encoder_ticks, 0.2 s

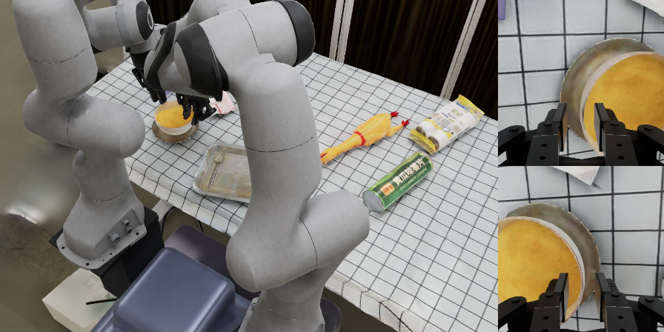R joints 61 24 -5 -122 28 155 -9, 332 263 81, -4 24 -97, -6 -97 -24, 22. L joints 15 -1 12 -154 -18 143 -3, 342 388 85, -6 -23 -97, -1 -97 24, 22. Camera -443 -448 1085, 54 36 -76, 56 -83 0
2745,2322,1992,654,2365,3809,1945,22,2213,2042,2180,294,1847,3676,2015,22

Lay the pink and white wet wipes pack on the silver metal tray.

2718,2230,1983,557,2361,3806,1908,22,2199,2013,2159,307,1870,3672,1832,62
